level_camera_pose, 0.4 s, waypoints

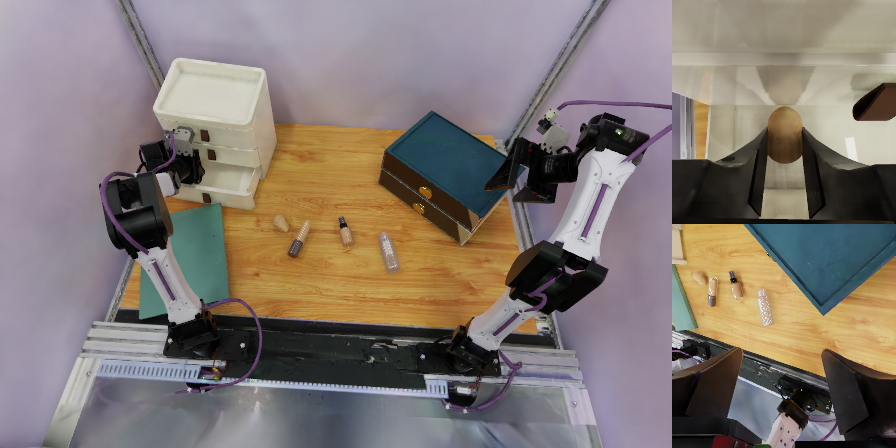R 392 647 475, -42 77 47, 88 48 1, 85. L -403 885 710, 15 52 84, 99 -1 -17, 29. Camera 949, 2 86 51, 100 -3 0
R598662369458577547588548501085 L399721427515552584599499483029

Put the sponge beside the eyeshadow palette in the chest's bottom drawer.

L399721427514552584599500484018
